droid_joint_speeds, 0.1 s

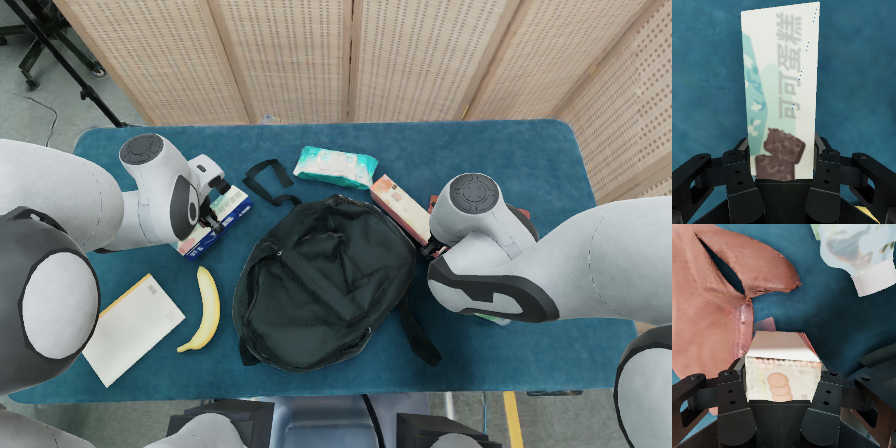R joints -18 16 19 -145 -43 163 129, 470 -221 57, 13 -11 -99, -71 68 -17, 49. L joints 8 20 2 -139 -3 160 6, 487 332 42, 3 0 -100, -62 -78 -1, 46. Camera 172 -3 856, 38 3 -93, 7 -100 -1

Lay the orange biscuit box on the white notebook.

[0.01, 0.00, -0.01, 0.00, 0.00, 0.00, -0.01, 0.43, 0.01, 0.03, -0.01, 0.00, 0.00, 0.01, 0.01, 0.46]
